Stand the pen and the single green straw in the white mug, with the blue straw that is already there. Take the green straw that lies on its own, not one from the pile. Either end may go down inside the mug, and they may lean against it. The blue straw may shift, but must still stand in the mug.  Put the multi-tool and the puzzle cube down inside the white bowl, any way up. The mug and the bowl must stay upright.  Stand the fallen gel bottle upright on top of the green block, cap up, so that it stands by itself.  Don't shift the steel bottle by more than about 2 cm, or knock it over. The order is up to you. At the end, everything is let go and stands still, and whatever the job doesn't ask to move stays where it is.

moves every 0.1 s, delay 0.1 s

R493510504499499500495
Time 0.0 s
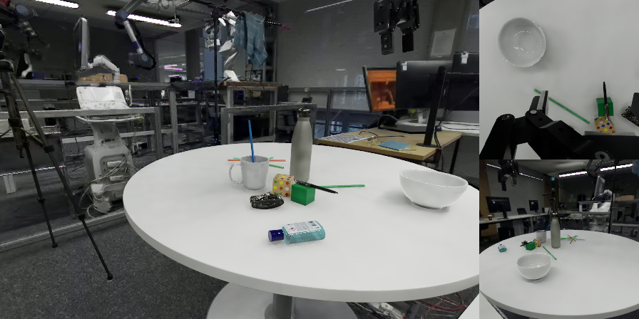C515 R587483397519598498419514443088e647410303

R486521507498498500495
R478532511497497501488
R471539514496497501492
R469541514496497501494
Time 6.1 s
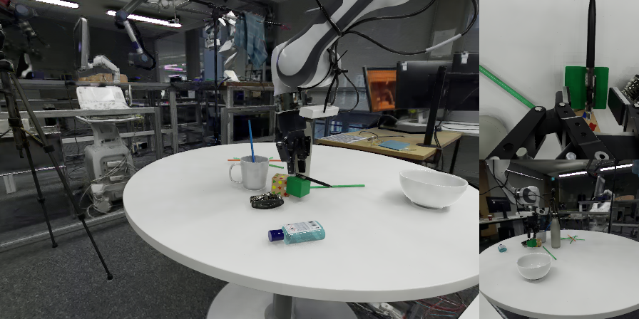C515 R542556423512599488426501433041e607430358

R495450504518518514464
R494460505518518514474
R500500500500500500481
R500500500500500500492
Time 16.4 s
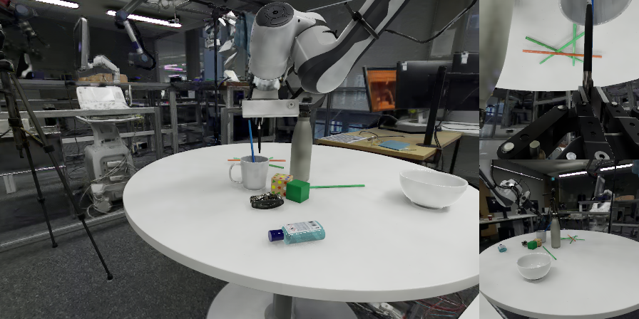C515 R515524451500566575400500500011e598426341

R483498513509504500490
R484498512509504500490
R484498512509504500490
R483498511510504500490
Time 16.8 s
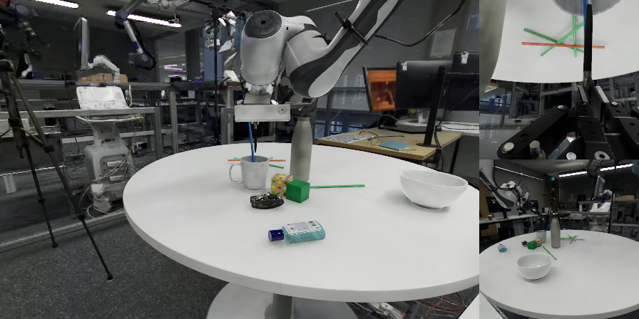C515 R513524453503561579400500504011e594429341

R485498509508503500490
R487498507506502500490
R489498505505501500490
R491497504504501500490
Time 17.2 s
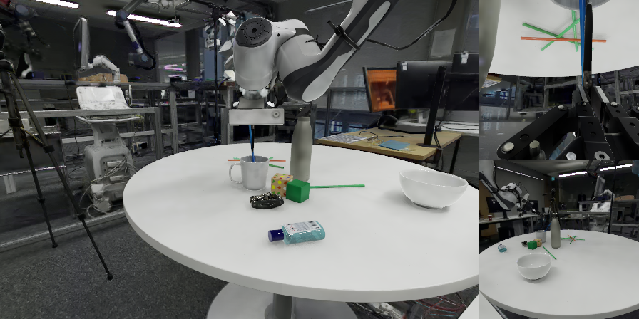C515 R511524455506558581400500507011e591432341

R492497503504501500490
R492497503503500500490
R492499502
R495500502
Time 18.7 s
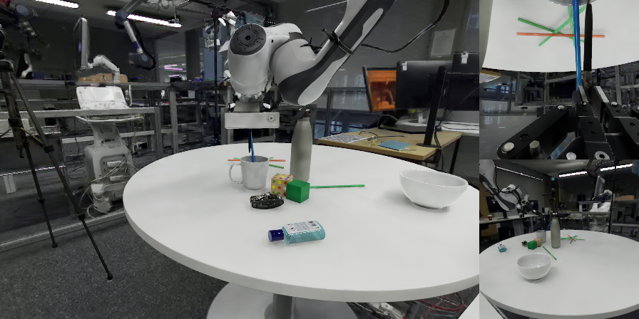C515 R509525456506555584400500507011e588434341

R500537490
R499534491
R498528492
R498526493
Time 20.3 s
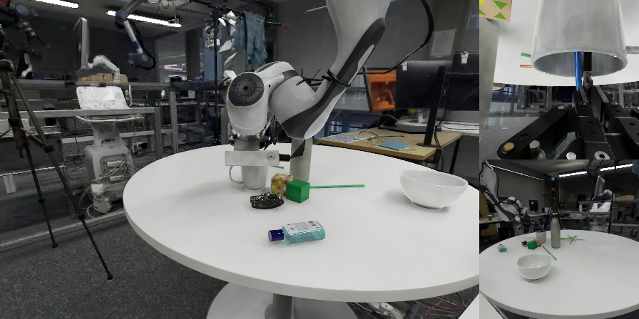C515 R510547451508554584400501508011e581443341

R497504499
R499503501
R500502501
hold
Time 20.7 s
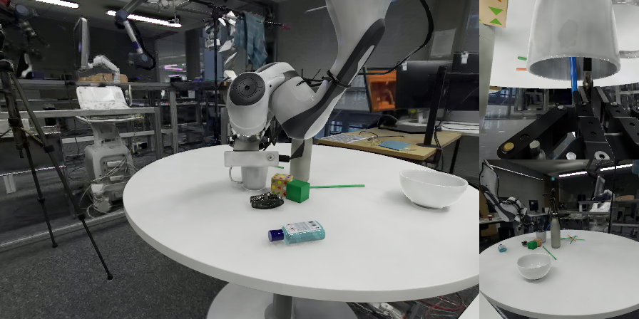C515 R509548450506555583400500507011e581443341

hold
hold
hold
R500500501500501501523
R500500501500501501523
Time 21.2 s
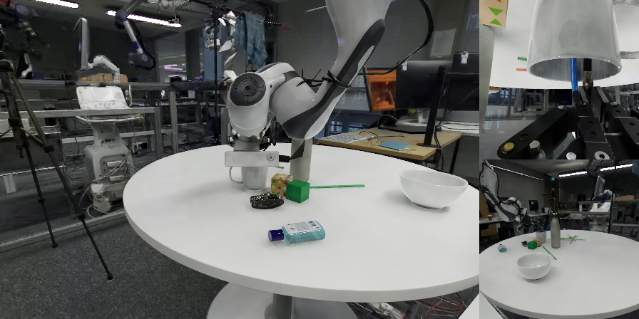C515 R509548451506555583400500507011e581443341

R500500500500500500522
R499500500500500500513
R499501499
hold
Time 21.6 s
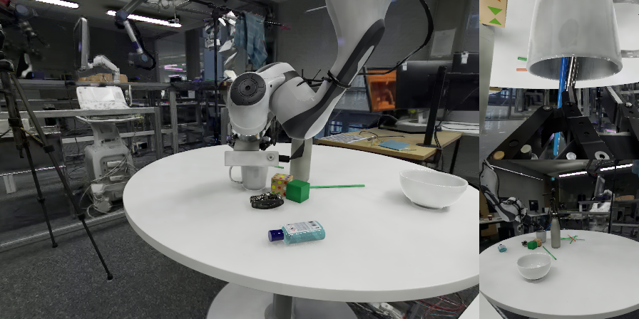C515 R509548451506555583400500507034e581443341

hold
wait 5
R501488495499499500500
R500476489497498500500
R503461478492493500500
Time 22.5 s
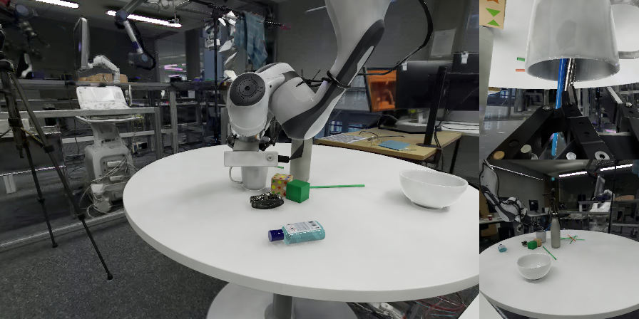C515 R508548451505555583400499507034e581442341

R508449468487489499500
R520455464482486498510
R530466463479485498510
R537484465478484497514
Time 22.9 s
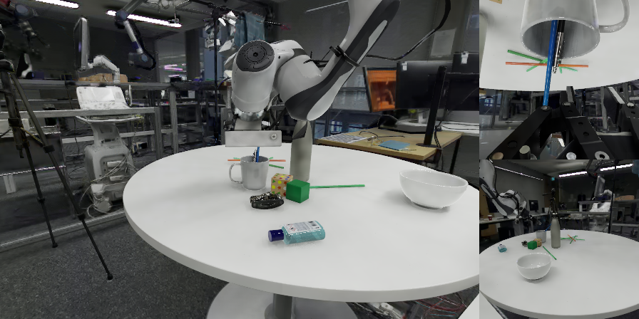C515 R506536446497563578400499497040e589434341

R540498467478483496507
R540508469478482495513
R538513471478482494507
R537514472479482493510
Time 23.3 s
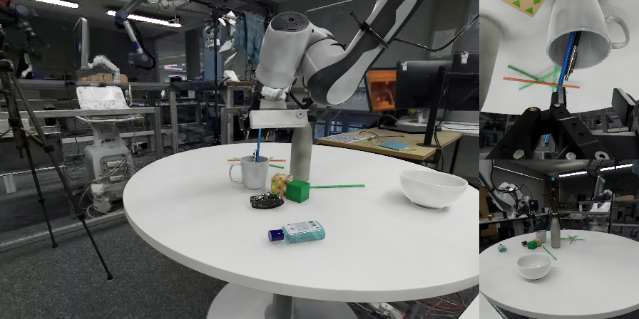C515 R514535440487578562402499481056e601426343

R535513473480482493505
R535512473481481493509
R535512473482481492500
R536512473482481491505
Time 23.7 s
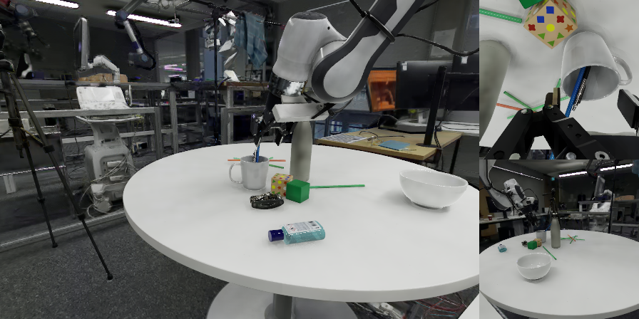C515 R522541435483589542407499464066e608423347

R538513473483481489500
R538514472482481488500
R538514472482481487500
R538518472483481487500
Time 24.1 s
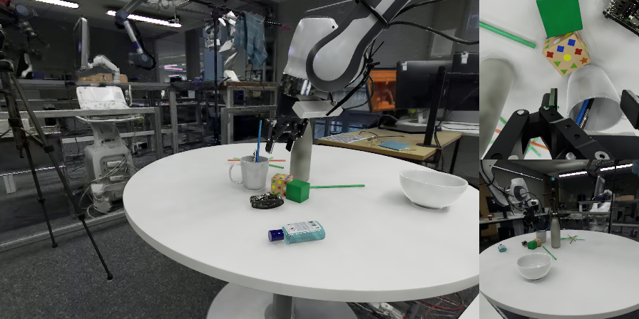C515 R530546431485596523414499448069e614422350

R536521473483481486500
R529527477486485488500
R521530481488488491500
R513531485490491493500
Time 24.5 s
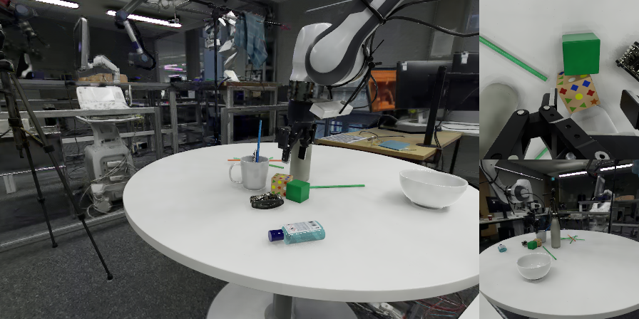C515 R540552426494599509424501435069e616422352

R510529487491493494500
R507521490493495496500
R505517493495497497500
R504514494496498497500
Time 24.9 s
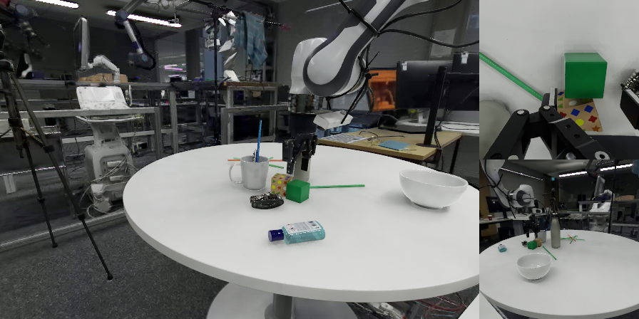C515 R543560423498600503428500430069e614425356

R504512494497498498500
R504512495497498498500
R504512496498498498500
R503512496
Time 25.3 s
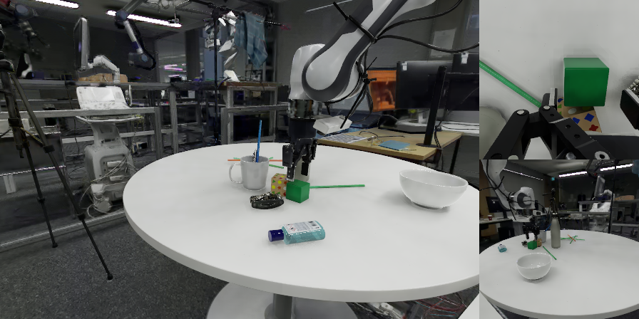C515 R543563423499600501429500430069e613427358

R503512497
R503510498
R502507499
R502505499
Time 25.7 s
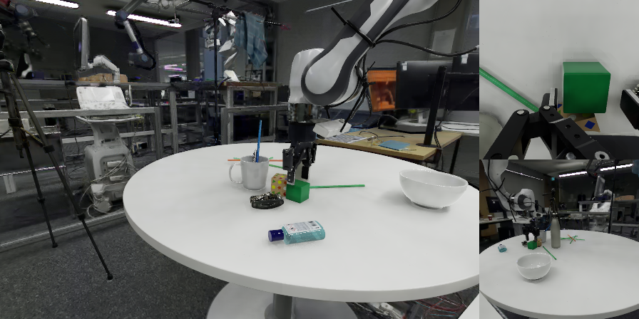C515 R543565422499600500429499430069e613428359

R502503499
R503503499
R503503499
R503503499
R502502498
R501501498
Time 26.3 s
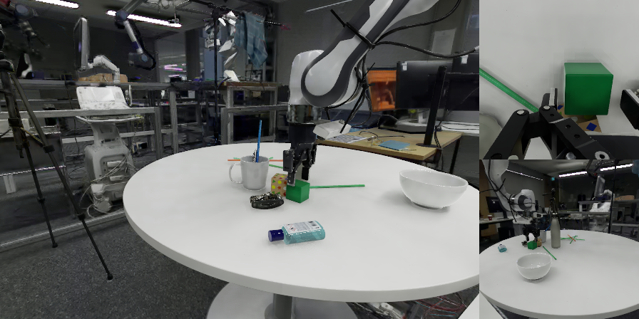C515 R543566422500600500429499429069e613428360

R500500498
hold
hold
hold
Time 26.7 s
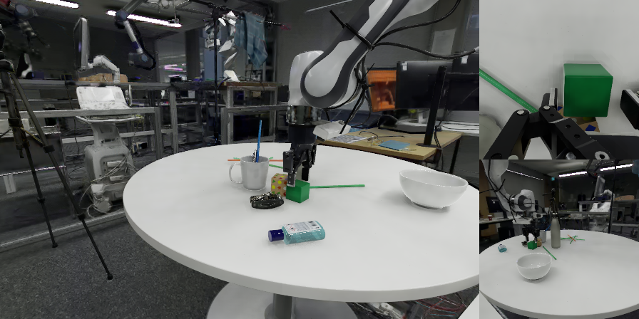C515 R543566422500600500430500429069e612428360

hold
R501506499
R501512499
R500516499
R500518499
R500515500
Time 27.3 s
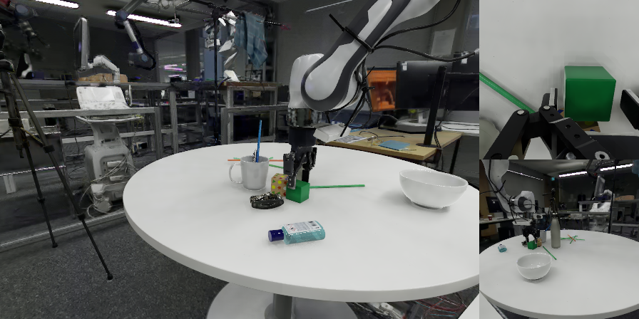C515 R544569422500600500430500429069e611429360

R499511500
R499506501500501500460
R498503501500501500460
R498501501500501500460
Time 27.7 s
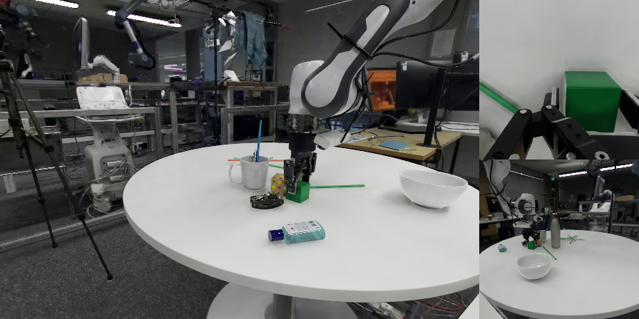C515 R544572422500600499430500429061e611431362

R498501501500501500460
R498501501500501500460
R498501501500501500460
R498501501500501500460
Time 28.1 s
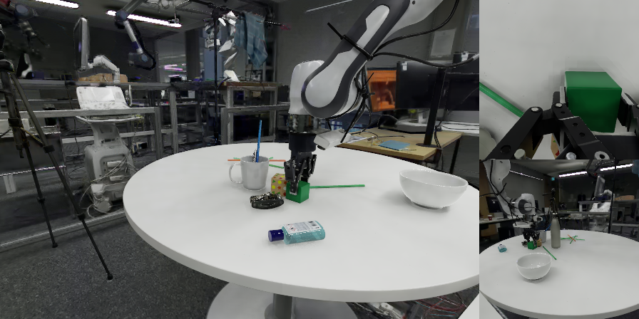C515 R544572422500600499430500429051e611431362

R498501501
R498501501
R498501501
hold
R502501497
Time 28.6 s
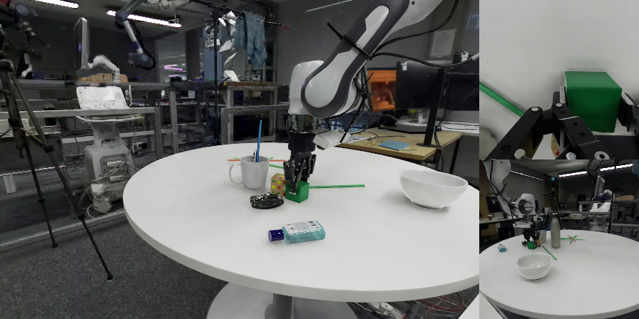C515 R544572422500600499429500429051e610431362

R504501494
R506501492
R508501490
R510501488
R512501485
R513501485
R513501485
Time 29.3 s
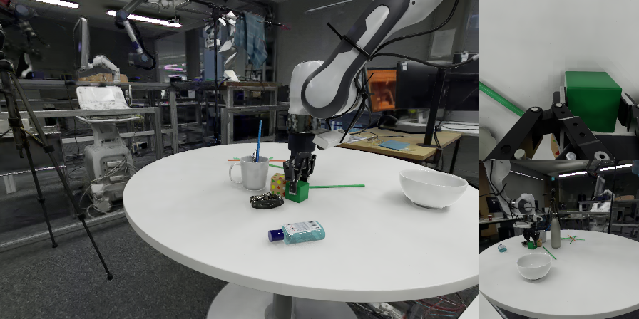C515 R544572422500600500429500429051e610431362

R513501486
R512501487
R512501487
R511501488
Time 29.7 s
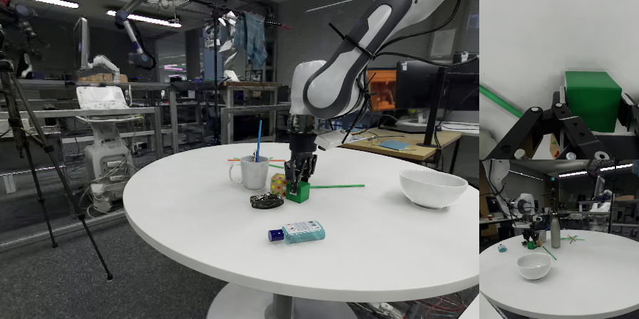C515 R544572421499600500429500429051e611430361

R508501491
R505500495
R502500498
hold
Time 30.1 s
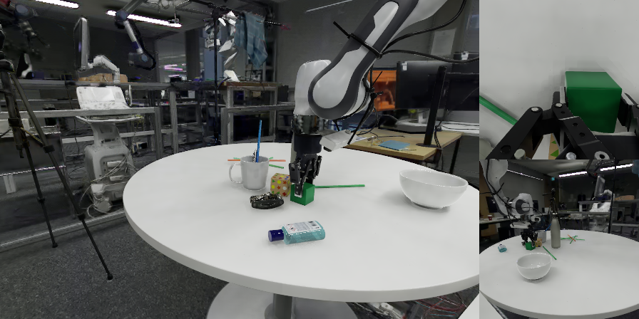C515 R547572418500600500429500429051e612429360

R499500502
R499500503
R498500503
R498500503
R498500503
R498500503
R498500502
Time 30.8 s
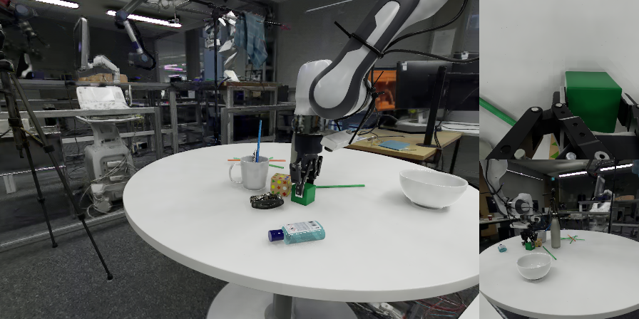C515 R547572418500600500429500429051e612428359

R498500502
R497500502
R497500502
R497500502500499500519
R497500502500499500519
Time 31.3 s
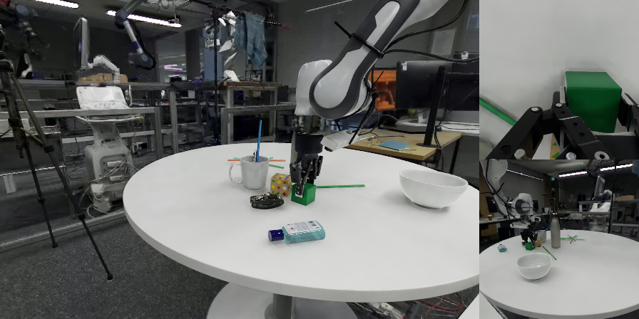C515 R547572418500600499429500429051e612428360

R498500502500499500519
R498500502500499500512
R498498501
R499497501
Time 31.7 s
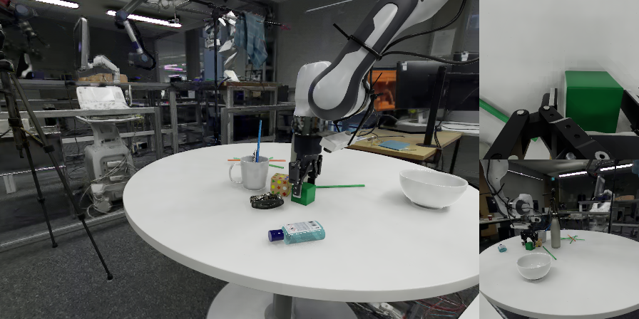C515 R547573418500600499429499429070e612429360

R500497500
R501498499
R502498499
R502498499
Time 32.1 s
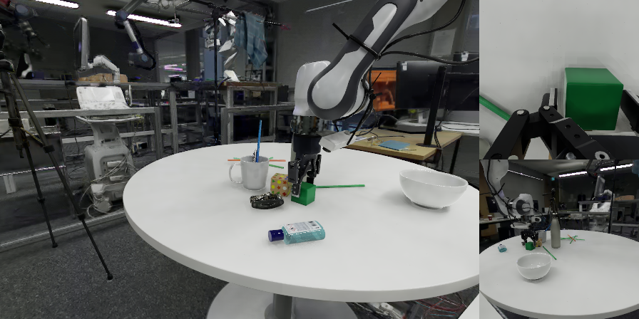C515 R546572419500600499430499429070e612429360

R502498499
R501498499
R501485499
R501472499
R494462497501494500500
R487457494501488501500
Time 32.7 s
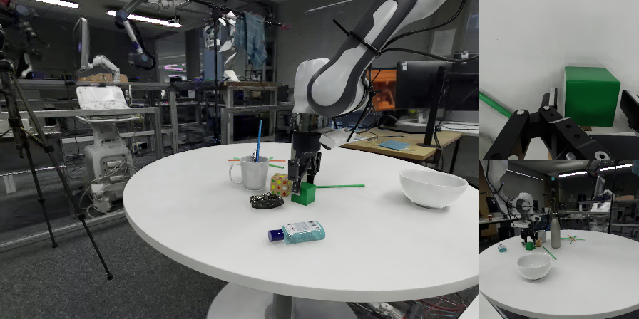C515 R546571418500600499430500429070e612429360

R480465491500482501506
R477476489500479500506
R475487490500477500507
R474493491500476500500
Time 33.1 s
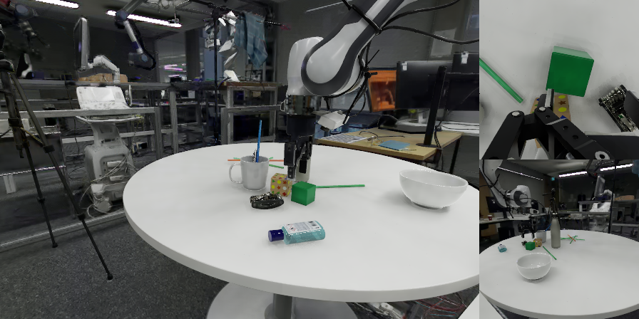C515 R541560416500600500442500418076e614425355

R474496493500476500500
R472497495500476500500
R471499496500475500500
R469500496500475500500
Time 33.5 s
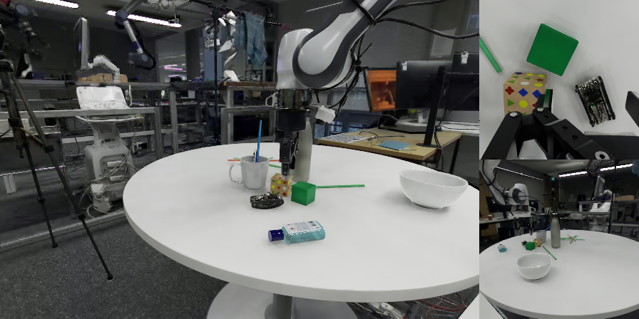C515 R532556412500600499467499406078e613425354

R469505496501475500500
R468510496501475500500
R473522497501480500500
R479530499500486499500
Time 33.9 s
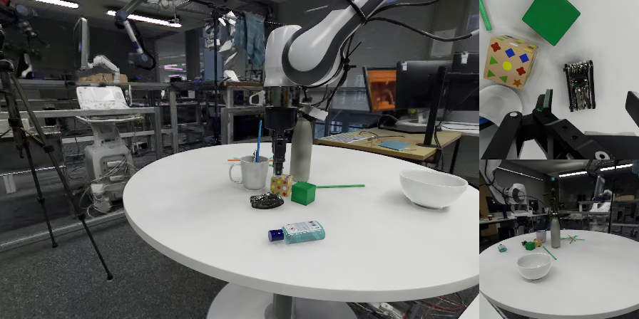C515 R525555410500600500491500400078e610427356

R484534501500490500500
R487532503500493500500
R489524505501495501500
R489520506502497502500
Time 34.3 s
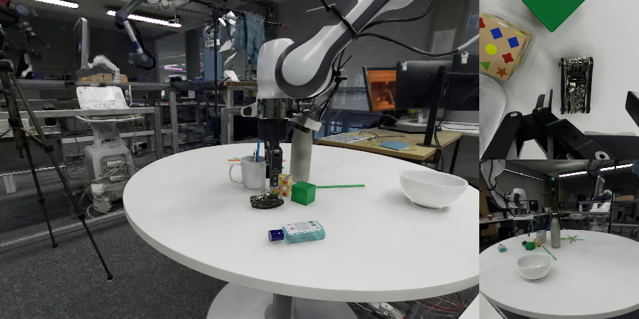C515 R522563408502600498502498400078e607431360

R490517507503498502500
R490517506503499502500
R491517506503500502500
R491517506503500502500
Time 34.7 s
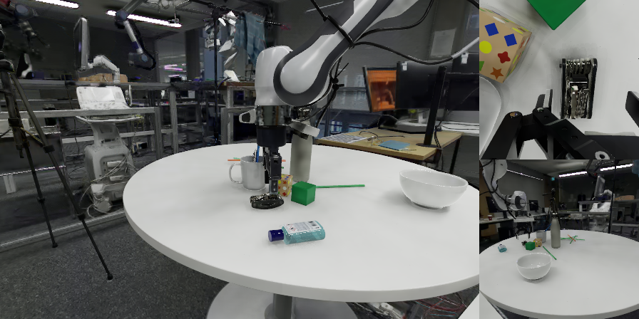C515 R522566408502600498504498400078e606434362

R492517506503500502500
R492516506503500502500
R492513506503501502500
R491511506503501503500
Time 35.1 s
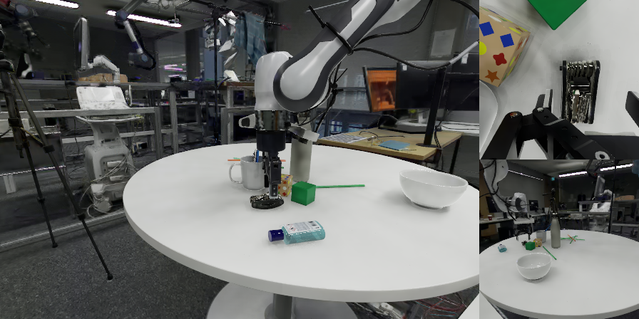C515 R522569408502600498504497400078e605435363

R491508506503501503500
R492507506503501502500
R492507505503501502500
R493507505503501502500
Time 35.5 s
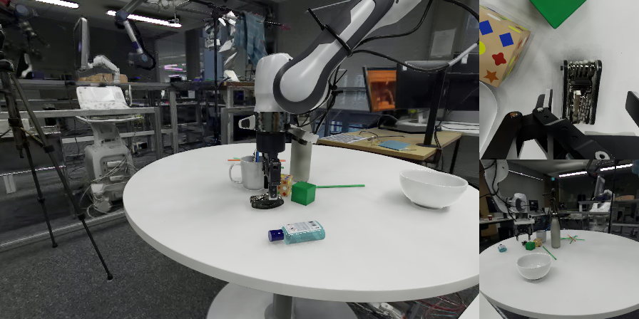C515 R521570409502600498504498400078e605435363

R494507504
R496505502
R497503501
hold
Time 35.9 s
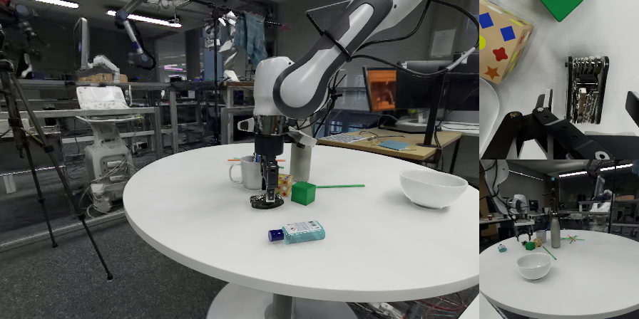C515 R520571409500600500504500400078e603436363

hold
hold
hold
hold
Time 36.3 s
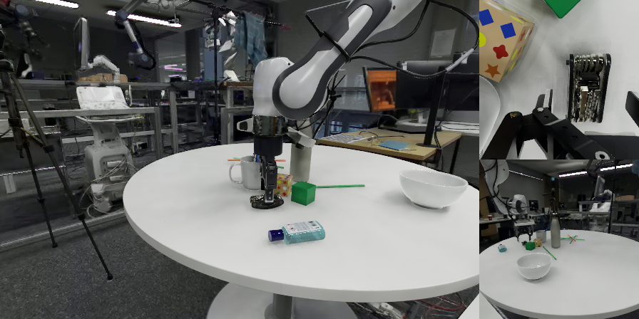C515 R519572410500600500503500400078e603437364

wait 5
R502504500500500500495
R502510500500500500495
R502513500500500500492
R502515499
R500513499
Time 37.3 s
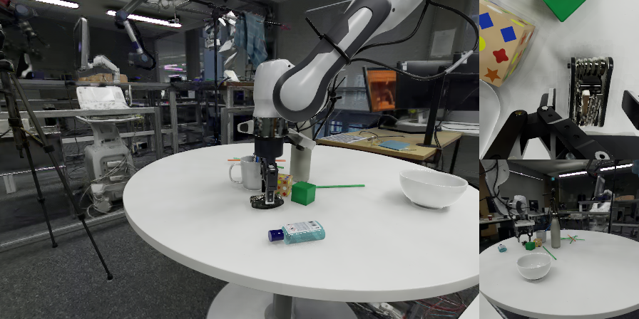C515 R520573410500600500503500400070e603437364

R500510499
R499506499500500500460
R499503500500500500460
R498501500500500501460
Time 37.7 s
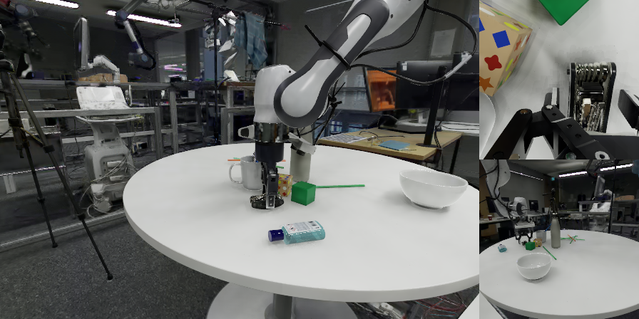C515 R520576410501600500503500400060e602439365

R498501500500500501460
R498501500500500501460
R499501500500500500460
R499501500500500500460
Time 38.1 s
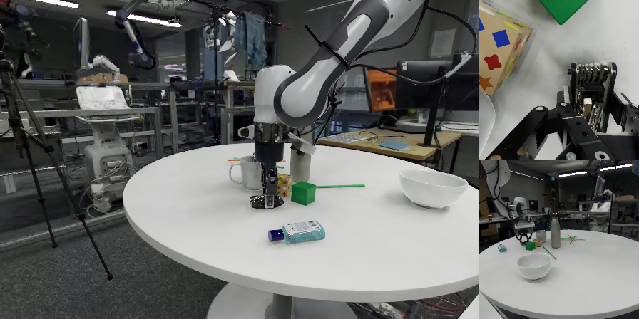C515 R520576410501600500503500400043e602439365

R499501500500500500460
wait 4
R499487500
R499473500500499500490
R506453500500497500490
R514433499499495500490
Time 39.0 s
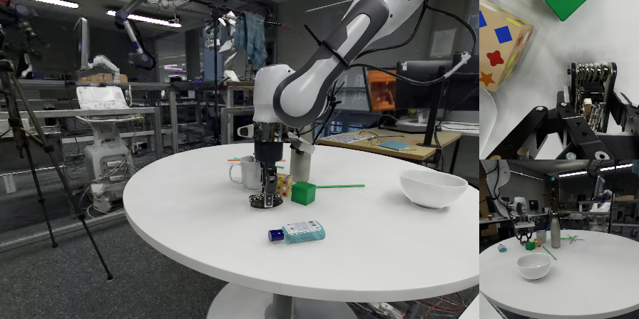C515 R519575410500600501504501400043e603438364

R526431498499494499490
R537436496498494498490
R536456493498495498490
R530473490498497497490
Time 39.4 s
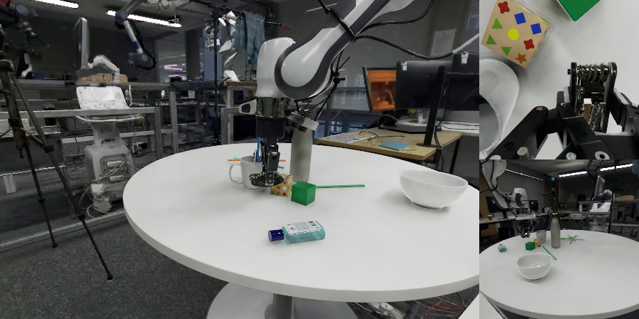C515 R521559413498600502507502400043e607431360

R522485488498497497490
R516490487497498498490
R513491489497498498490
R512489491497498498490
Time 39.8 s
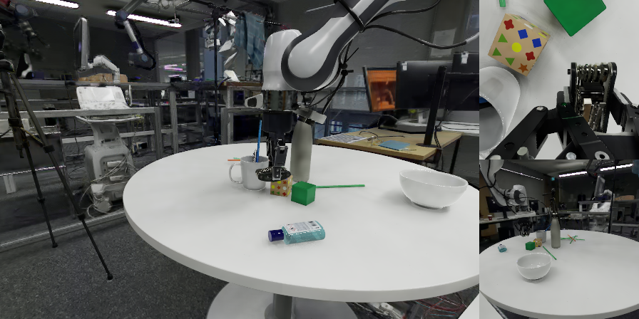C515 R524557412499600502508502400043e610428358

R511488494
R509490496
R505494498
R502498499
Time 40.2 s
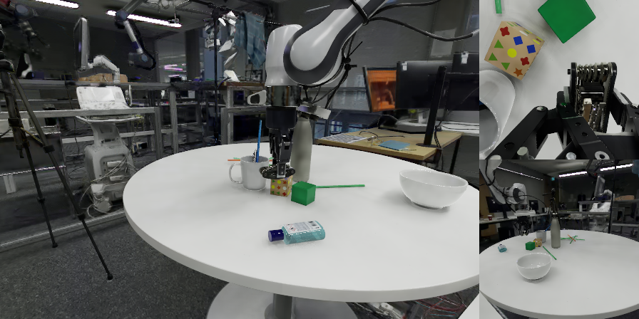C515 R527554410500600500510500400043e612426356

hold
R498503500
R498503501
R498502501
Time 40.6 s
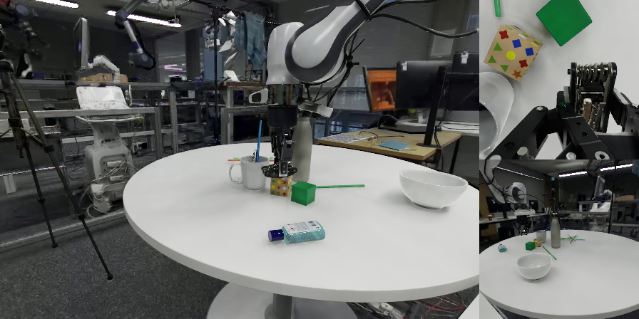C515 R528554410501600500510500401043e613425355

R498502502
R497502502
R498502502
R497502502
R497502502
R512498502500499501490
R526495503500497501490
R540491503501495501490
R550487502502494501490
R553483500503494501490
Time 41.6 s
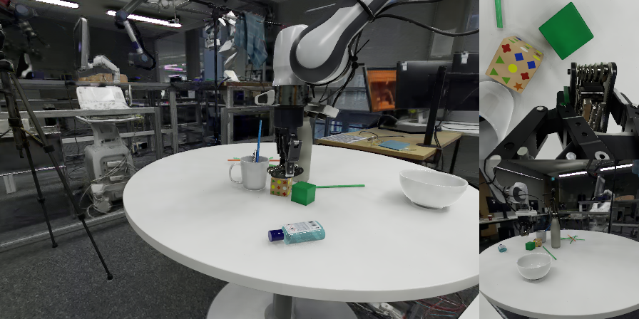C515 R534554411501600497513497401043e615424355

R543484497503495501490
R542484496503495501490
R543485495503495501490
R548485496503494501490
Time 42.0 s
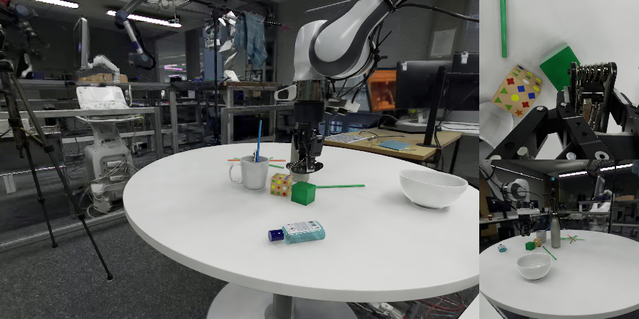C515 R546551412501600497518497402043e621420350

R541487498504495501490
R543487499504495501490
R544487498504495502490
R549487499504494502490
